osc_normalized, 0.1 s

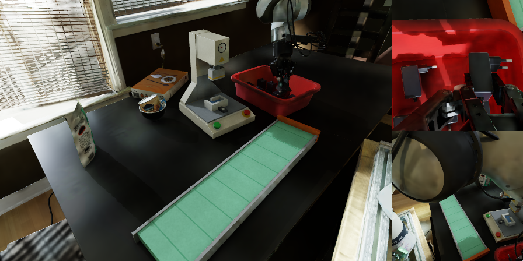R 441 -402 126, -31 34 -89, 42 89 19, 28. Camera 191 502 535, 51 -63 -59, -80 -60 -4

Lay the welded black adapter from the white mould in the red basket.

[-0.010, 0.002, -0.046, -0.001, 0.004, -0.001, 0.99]
